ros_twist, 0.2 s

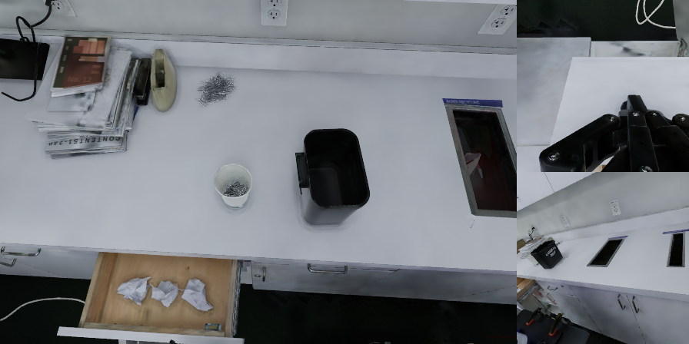R 202 509 -88, 34 -1 -94, 5 100 0, 0. Camera 227 397 792, 45 0 -89, 1 -100 0

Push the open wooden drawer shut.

twist: {linear: {x: 0.128, y: -0.005, z: -0.001}, angular: {x: 0.00, y: -0.21, z: 0.00}}
gripper: {position: 0.000}
